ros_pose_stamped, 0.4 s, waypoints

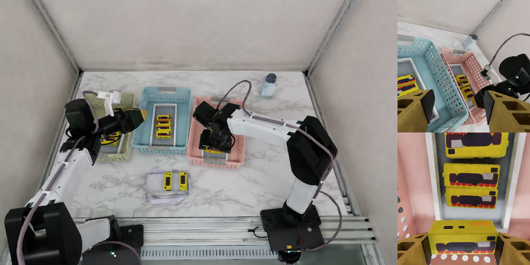R 268 -69 66, 11 6 -99, -22 -97 -8, 60. L 341 171 238, 53 -82 -22, -58 -54 61, 50. Camera -118 41 856, 50 -7 -86, -11 -99 1
right_pose: {position: {x: 0.2677, y: -0.0686, z: 0.0658}, orientation: {x: -0.992, y: 0.113, z: -0.049, w: 0.035}}
right_gripper: {position: 0.0600}
left_pose: {position: {x: 0.3406, y: 0.1712, z: 0.2381}, orientation: {x: 0.770, y: -0.127, z: 0.419, w: 0.464}}
left_gripper: {position: 0.0497}

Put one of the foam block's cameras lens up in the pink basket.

right_pose: {position: {x: 0.2649, y: -0.0708, z: 0.0553}, orientation: {x: -0.993, y: 0.113, z: -0.036, w: 0.021}}
right_gripper: {position: 0.0489}
left_pose: {position: {x: 0.3405, y: 0.1711, z: 0.2378}, orientation: {x: 0.770, y: -0.127, z: 0.419, w: 0.464}}
